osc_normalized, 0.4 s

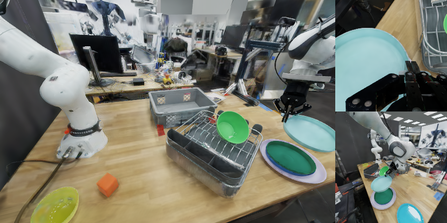R 496 -45 197, -41 49 -77, 86 50 -14, 4. Camera 187 577 536, 80 -24 -55, -27 -96 2

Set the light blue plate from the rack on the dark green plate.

[-0.019, -0.071, -0.275, 0.020, 0.178, -0.133, 0.99]
